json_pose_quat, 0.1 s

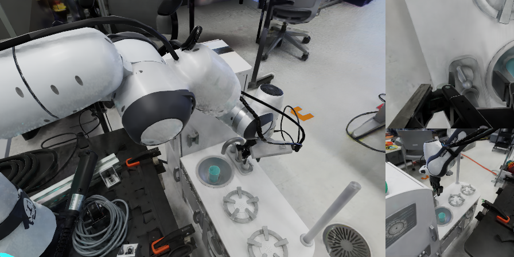R 704 116 103, -1 0 -100, -98 18 1, 52. Camera 281 -330 874, 26 65 -72, 93 -37 0
{"arm": {"position": [0.704, 0.116, 0.103], "rotation": [0.002, 0.640, -0.768, -0.003], "gripper": 0.052}}

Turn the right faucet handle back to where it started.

{"arm": {"position": [0.706, 0.116, 0.068], "rotation": [0.001, 0.643, -0.766, -0.002]}}
